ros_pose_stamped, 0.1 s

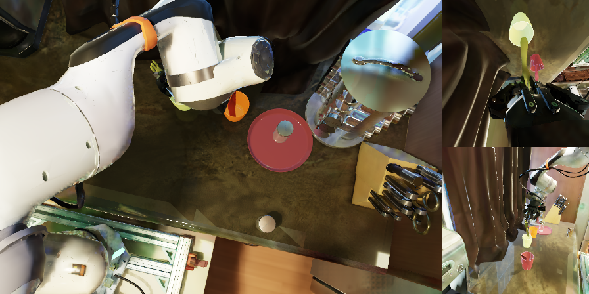R 458 -98 221, 12 67 -73, -98 19 1, 20. Camera 146 -314 1024, 20 4 -98, 22 -98 0
pose: {position: {x: 0.4579, y: -0.0984, z: 0.2207}, orientation: {x: -0.592, y: 0.717, z: 0.237, w: 0.280}}
gripper: {position: 0.0199}

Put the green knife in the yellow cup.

pose: {position: {x: 0.4630, y: -0.1075, z: 0.1690}, orientation: {x: -0.596, y: 0.719, z: 0.230, w: 0.276}}
gripper: {position: 0.0000}
